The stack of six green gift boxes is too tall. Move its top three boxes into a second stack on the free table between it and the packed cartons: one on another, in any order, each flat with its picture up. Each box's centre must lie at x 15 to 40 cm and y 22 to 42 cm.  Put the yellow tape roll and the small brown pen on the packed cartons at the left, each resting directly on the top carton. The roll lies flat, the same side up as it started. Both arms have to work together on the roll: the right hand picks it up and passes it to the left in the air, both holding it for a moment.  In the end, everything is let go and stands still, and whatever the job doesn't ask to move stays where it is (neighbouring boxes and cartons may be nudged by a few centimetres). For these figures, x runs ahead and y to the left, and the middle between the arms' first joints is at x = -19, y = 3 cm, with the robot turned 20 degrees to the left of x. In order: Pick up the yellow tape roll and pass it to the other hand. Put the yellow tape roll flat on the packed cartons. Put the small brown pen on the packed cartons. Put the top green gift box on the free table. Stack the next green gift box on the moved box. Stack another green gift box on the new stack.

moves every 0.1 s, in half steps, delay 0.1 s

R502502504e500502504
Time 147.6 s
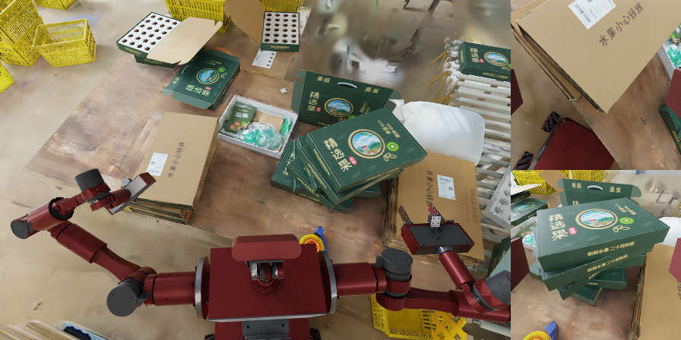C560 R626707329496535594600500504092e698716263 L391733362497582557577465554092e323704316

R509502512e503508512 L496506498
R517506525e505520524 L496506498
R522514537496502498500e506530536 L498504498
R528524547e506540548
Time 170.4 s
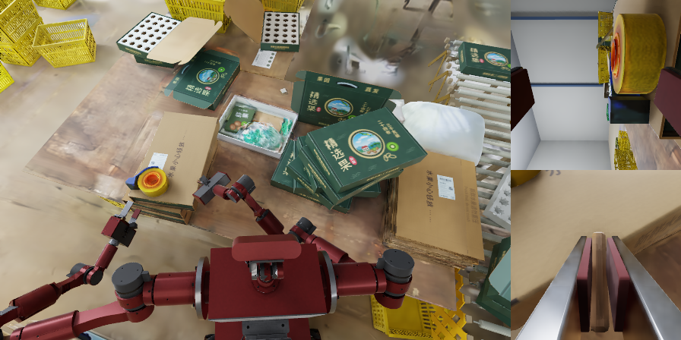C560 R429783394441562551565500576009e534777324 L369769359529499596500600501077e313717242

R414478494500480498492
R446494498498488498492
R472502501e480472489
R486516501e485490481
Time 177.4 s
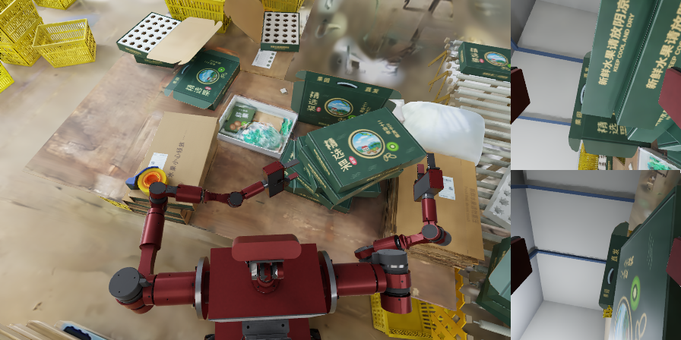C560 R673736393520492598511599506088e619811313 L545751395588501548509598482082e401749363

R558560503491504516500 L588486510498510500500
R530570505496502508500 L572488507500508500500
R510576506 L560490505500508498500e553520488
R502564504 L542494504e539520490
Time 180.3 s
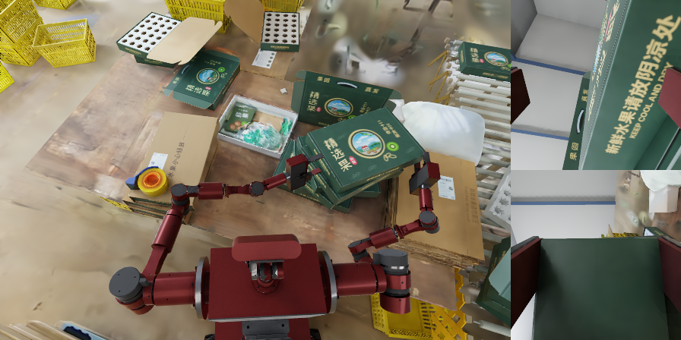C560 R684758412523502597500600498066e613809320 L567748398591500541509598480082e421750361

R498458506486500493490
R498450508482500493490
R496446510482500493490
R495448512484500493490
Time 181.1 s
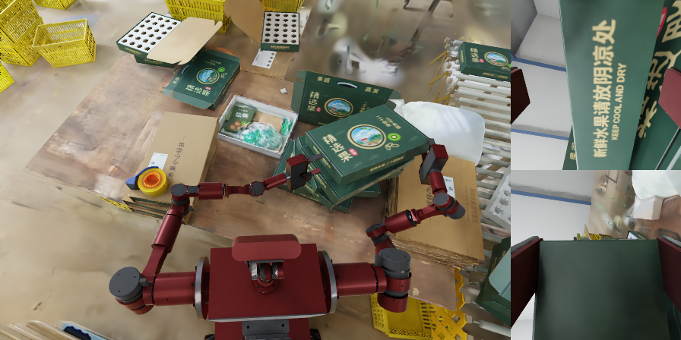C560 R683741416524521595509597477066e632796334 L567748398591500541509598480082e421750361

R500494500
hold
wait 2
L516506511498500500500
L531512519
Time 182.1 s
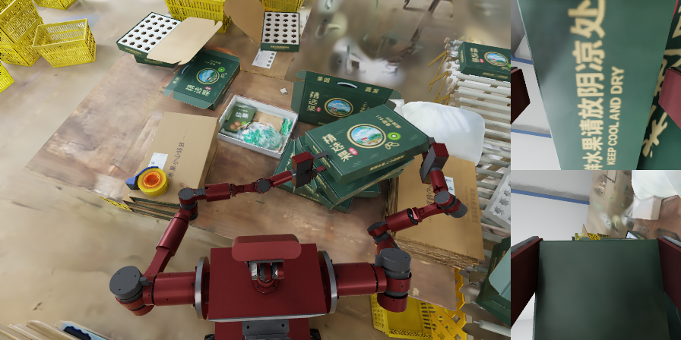C560 R683740416524522595510596476066e633795335 L574749402591501541508598480082e429754358

L516498503498500498460
L504500498498500498460
L500500500500500500460
L500498500500500500460
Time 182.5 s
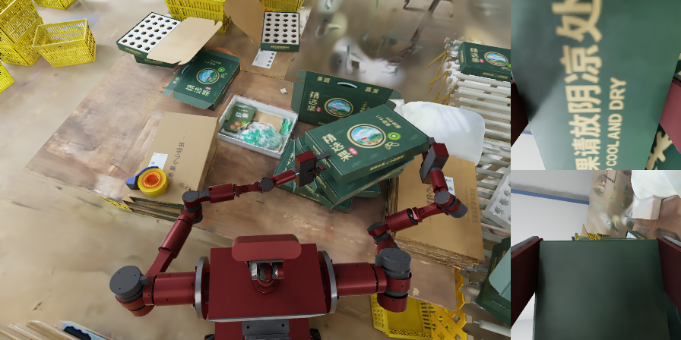C560 R683740416524522595510596475066e633795335 L577750403591500541509597479066e432756357

L500500500498500500460
hold
hold
R500502500500500500523
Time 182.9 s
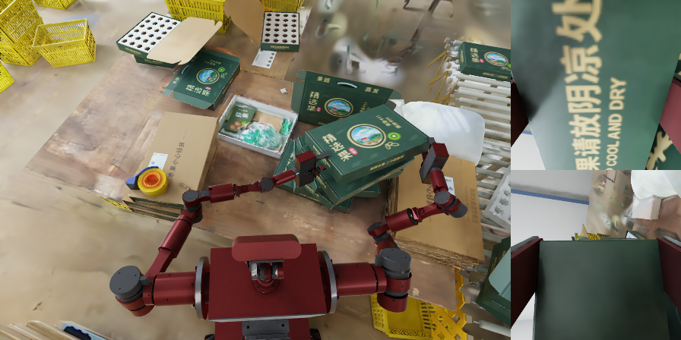C560 R683741416524522595509596475066e633795335 L577750403591500541509597479066e432756357

R500504500500500500523
R474506495500500498512
R450504490
R429508487
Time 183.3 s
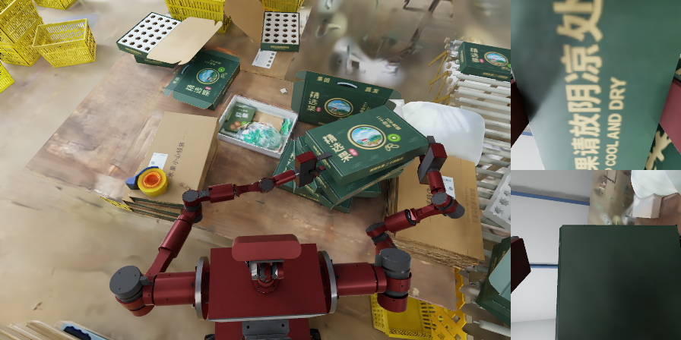C560 R679741415524521595508597476090e630797334 L577750403591501541508598481066e432756357

R415508484
R431506487
R450506490
R476502495498500498460
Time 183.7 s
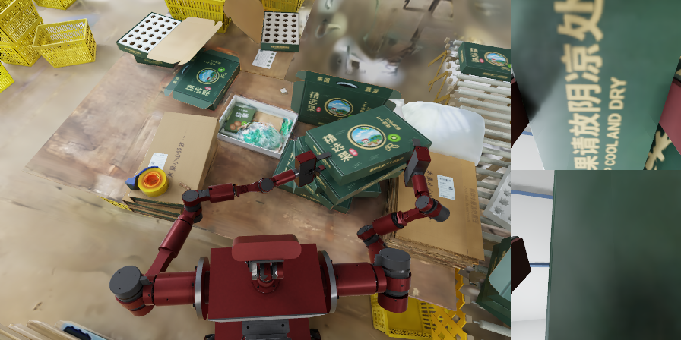C560 R665742412524521595508597476090e622800333 L577750403591501541508598480066e432756357

R494498500498500498460
R498496500500500498460
R500500500500500500460
R500498500500500500460
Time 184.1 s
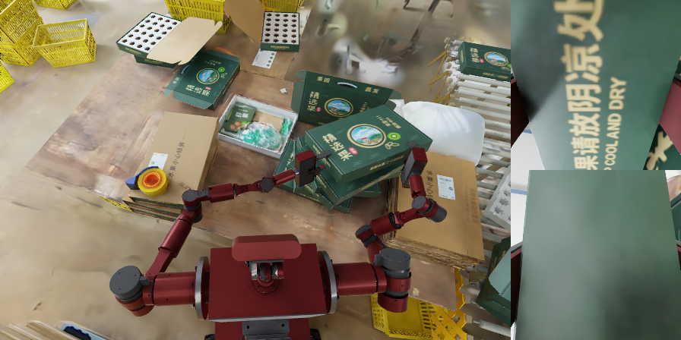C560 R662742411524522594509596475067e621800334 L577749404591500541510597478066e432755357

hold
hold
hold
R496486498506498502490 L496482498510500504490
R490472496510498502490 L492462496512500505490
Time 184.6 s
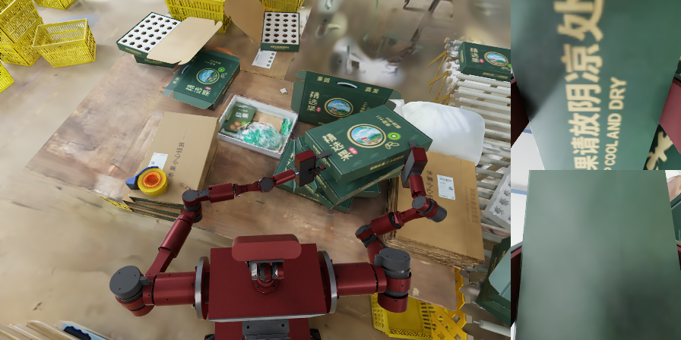C560 R662742411524522594509596475067e621800334 L577749404591500541510597478066e432755357

R484466495510500502490 L482458495514500505490
R478466495510500504490 L476458495518500507490
R450476496506498500490 L450474490514498503490
R426484497504496496490 L427490487510494500490
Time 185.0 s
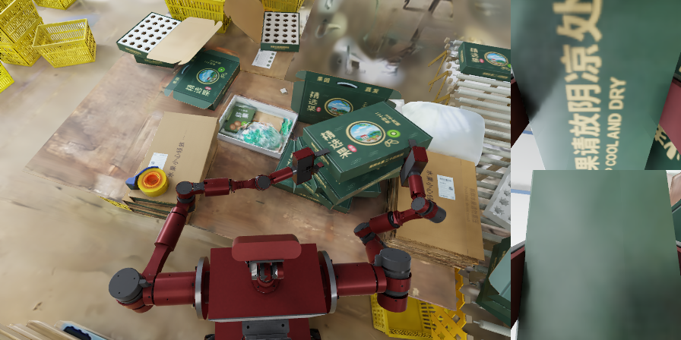C560 R657736410523517596507598481066e618799336 L572742402591500541509598481066e425745362

R404490498502494494490 L407506484508492498490
R390494497500492494490 L395510479508492496490e404538498
R386496497498492494490 L391514479506492496490
R386496497500492494490 L391516479506492496490
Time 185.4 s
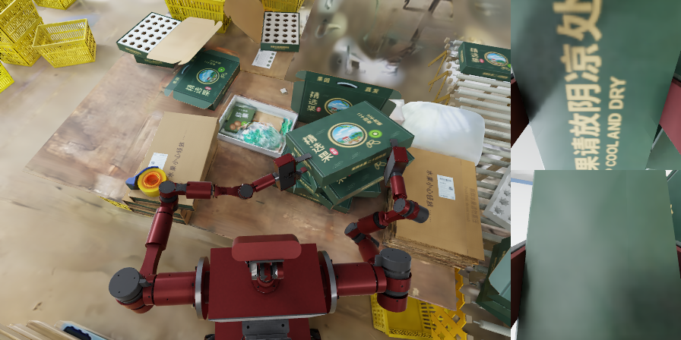C560 R636734409519516597513598482066e607800337 L552744397589497546514597480066e407749363

R382496499500492494490 L387516477506492496490
R378496497500492494490 L385516477506490496490
R378498495500490494490 L387518471506488496490
R380502493500488494490 L390520463504488496490
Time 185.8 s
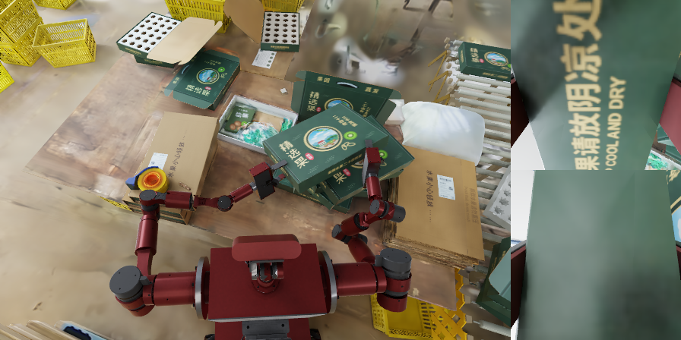C560 R614734409515516598518597482066e595801336 L530747392586493550519596480066e388757358

R386506491500488494490 L396522459504488498490e419568438
R392508487500488494490 L404526456504486498490e429572429
R397512483500486494490 L412530446504484496490
R401514482500484494490 L419532442506484498490
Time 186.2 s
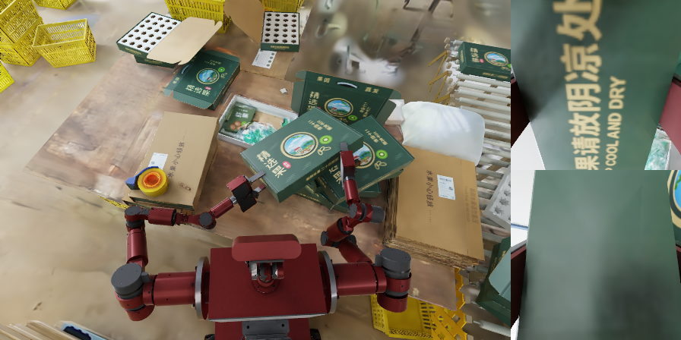C560 R589736407507516598524596483066e581802331 L508752383581490558525595481066e370771346

R407520480500482494490 L429536437504482498490
R413522478500482496490 L435536431504482500490
R419528474500482496490e480522445 L445538425504482500490
R423530473500480496490 L451540422506480500490e499580396
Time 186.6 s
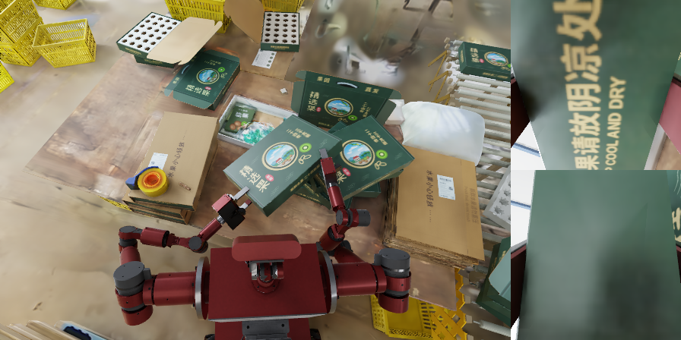C560 R569740403495517598530594486066e575806322 L492760369573487568531594484066e362785329

R423540471500478498490 L456548414504476502490e507584378
R419546470500476498490 L458552408504474504490
R421556476498478498490 L460556418504476504490
R421560484498478500490 L461558428504478506490
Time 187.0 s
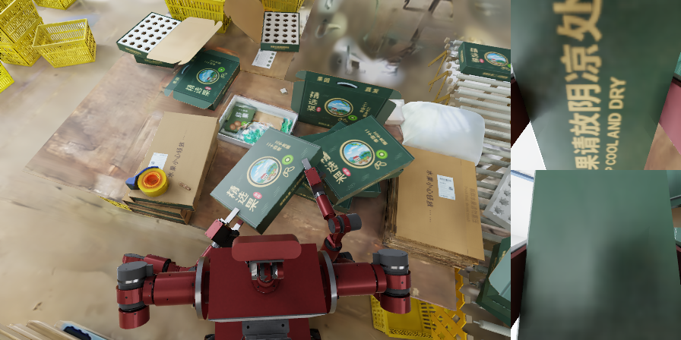C560 R552749397479517596534593491066e577813308 L482770350560486579536593489066e363801305

R426568495498480504490 L462560444502478508490
R430574503498480506490e539522436 L464560456502480510490e498518418
R435580511498482506490 L467560471501482512490e495510434
R439582519498484506490 L469560483501482514490
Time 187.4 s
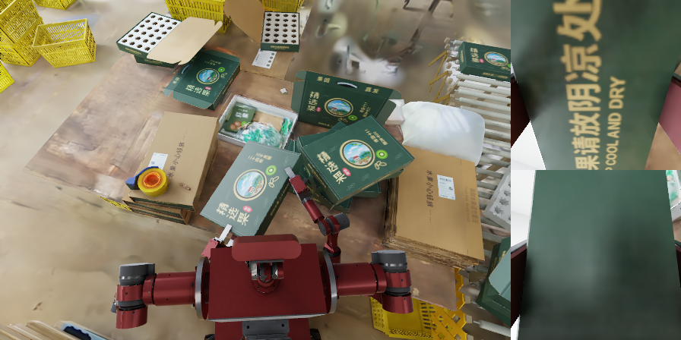C560 R535764395464518591534594495066e585818294 L474784338547488587536593493066e363807285

R443586529498486508490 L470560497501484516490
R446590536496486510490 L470562505499486516490
R446598542496486510490 L469568515499486518490
R446604550495488512490 L471570521499486520490
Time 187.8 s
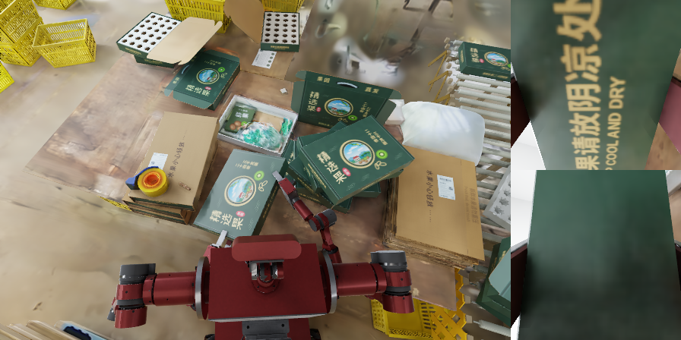C560 R521787403451519585528596495067e595820290 L466800337536494593531595494066e362808278

R444606552495488512490 L469572525499486520490
R440608551495486512490 L469576527499488520490
R442590543498490508490 L465564524499490518490e491496488
R446570534500494506490e486492539 L459554520501494514490e483492487
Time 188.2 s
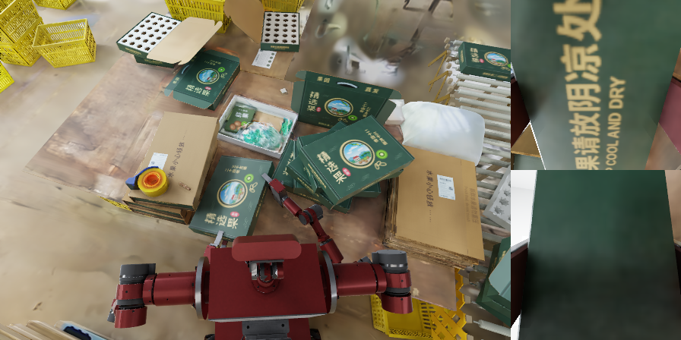C560 R508811413442518579521598493067e601819297 L459817342527501596524597492066e361807277

R451546522e475494525 L459542516503498512490
R459532514 L463532512504500510490
R474522509 L476524509506500510490
R484516503 L488518505504500508490
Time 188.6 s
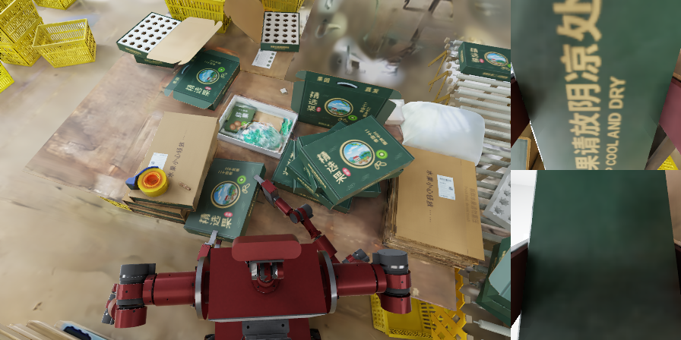C560 R499821418440517578519598493067e598818303 L451826345525502597522597492066e357805276

R490516502 L494516504504500508490
R494516502 L496518502504500508490
R496518502 L498520500504500508490
R496520500 L498520500504500508490
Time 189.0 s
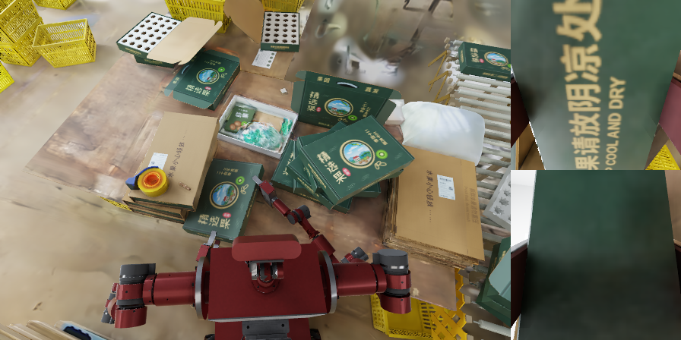C560 R497826418440516578518598494066e597818304 L449831346525501597520598494065e357805277

R498512500 L500510500
hold
hold
hold
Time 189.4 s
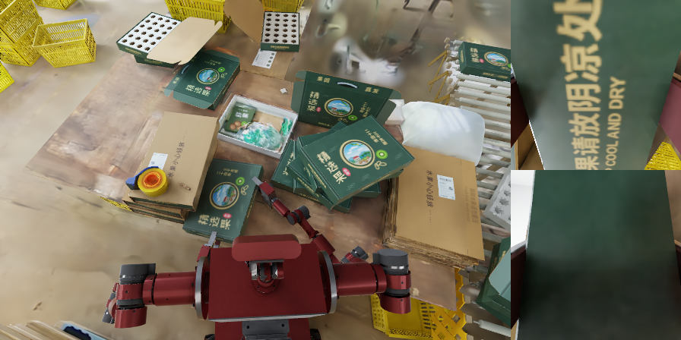C560 R497828419440516578518598494066e597818305 L449833346525500597518598495066e357805277

R498500498500500498519
R498500498500500498519
R498500500502500500510
hold
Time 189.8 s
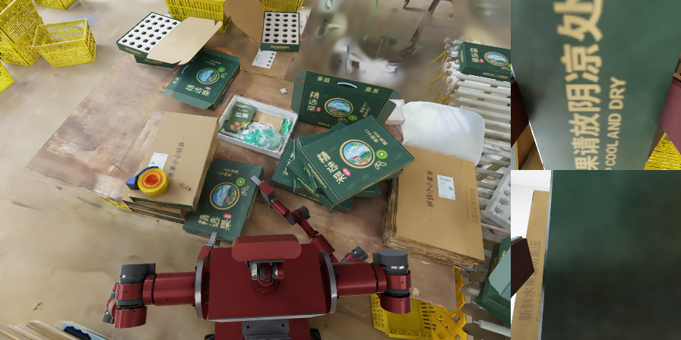C560 R496827418440515578518598494085e597818305 L449833346525501597515599495066e357805277

hold
hold
R500506500500500500507
R500510500500500500507
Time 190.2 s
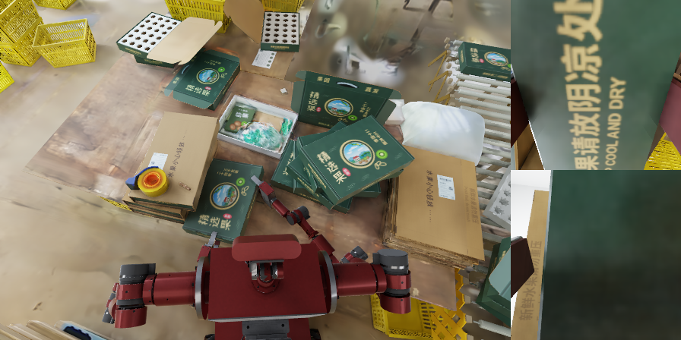C560 R496827418439515578517598495088e597818305 L449834346525501597515599495066e357805277

R511506486
R521502473
R530504461
R536504456
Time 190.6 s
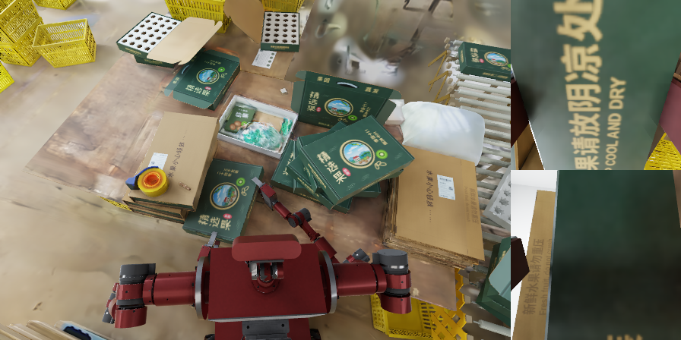C560 R498827416439514578517598495092e599819302 L449834346525501597515599495066e357805277

R530504463 L502502500
R521504473 L502506500500500502490
R511502486 L504512498502500508490
L506516498503500512490
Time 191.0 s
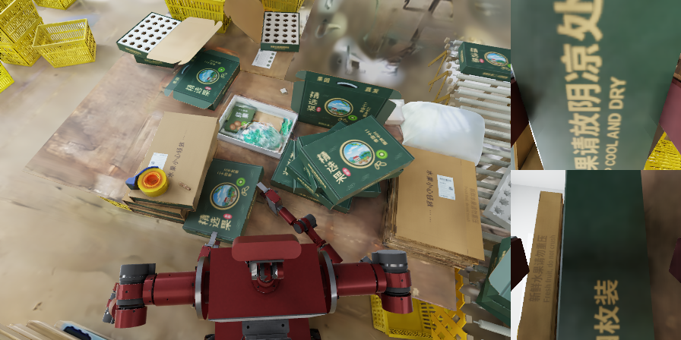C560 R504828407439514578517598495092e604820294 L449834346525501597514599495066e358806277

L506520498503500514490
L506522498505500514490
L506520498505500512490
L506518498503500512490
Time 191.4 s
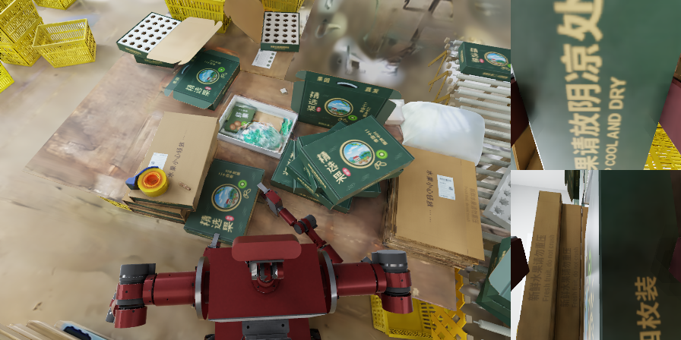C560 R504828407439515578517598495092e605820294 L450839346525501597504600498066e361807277

L504512498502500510490
L502508498502500506490
L502506500502500504521
L500502500502500504521
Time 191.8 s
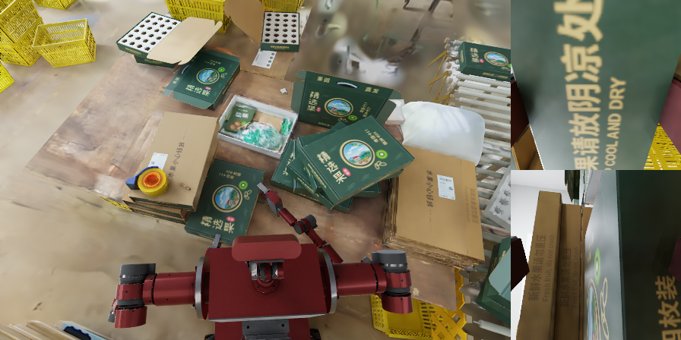C560 R504828407439515578517598495092e605820294 L451841346524500597502600500070e362808277

L500500498502500508511
L500502498502500510500
L500504500502500508500
L500502500502500508500
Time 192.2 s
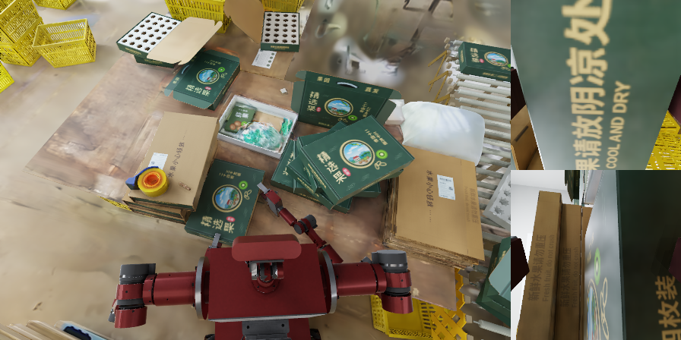C560 R504828407439515578517598495092e605820294 L451840346525499597502600500087e362808277

hold
hold
L493502476
L488500451
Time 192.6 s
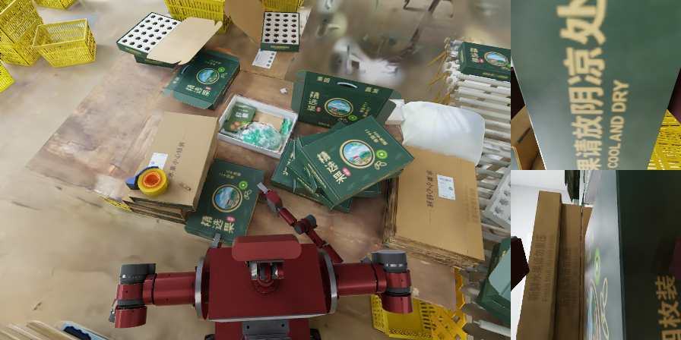C560 R504828407439515578517598495092e605820294 L451840345524499597500600501087e362808277

L488502447
L488502453
L493500476
L498500494
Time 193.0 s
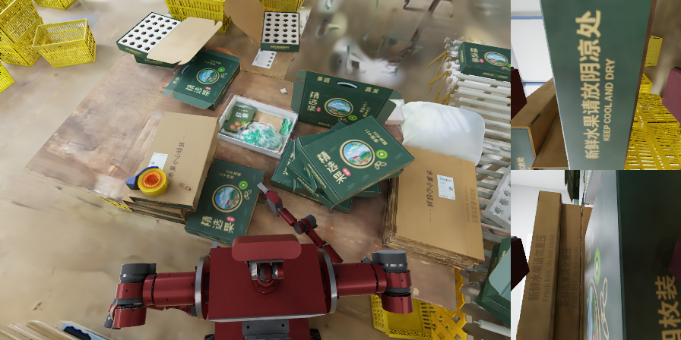C560 R504828407439515578517598495092e605820293 L449841336524499597500600501087e361807272

hold
hold
R508476498 L509484488498508498500
R518454499500502502500 L515470479498516494500
R532424495502506504500 L522452465498526490500
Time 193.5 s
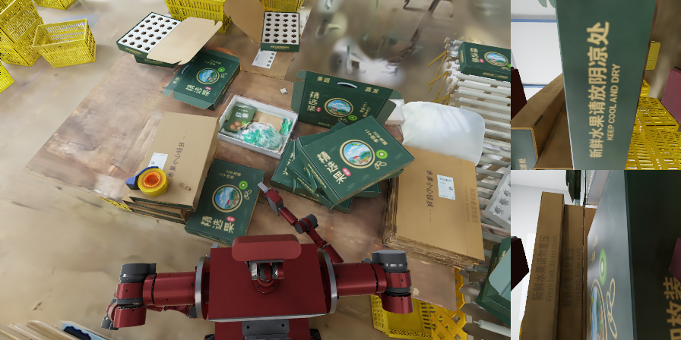C560 R505824407440514578517598495092e605820292 L450838333528500596501600500087e358806272

R540400492502506504500 L530436455499532486500
R546380490502506504500 L529440467499530488500
R553364488502508506500 L529446479498526490500
R556360491502508506500 L536446500498524490500
